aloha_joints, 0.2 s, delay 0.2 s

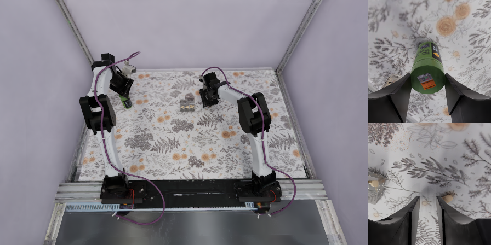R joints 22 130 97 -29 -1 6, 470 -100 21, 43 20 -88, 30 -95 -7, 27. L joints 7 132 122 -63 15 40, 492 352 106, 32 -21 -92, -57 -82 -1, 49. Camera -196 25 966, 51 0 -86, -1 -100 -1
[0.124, 2.307, 2.134, -1.107, 0.256, 0.702, 0.57, 0.392, 2.268, 1.695, -0.511, -0.022, 0.112, 0.31]

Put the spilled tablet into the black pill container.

[0.120, 2.308, 2.134, -1.111, 0.255, 0.702, 0.07, 0.420, 2.244, 1.721, -0.566, 0.240, 0.476, 0.30]
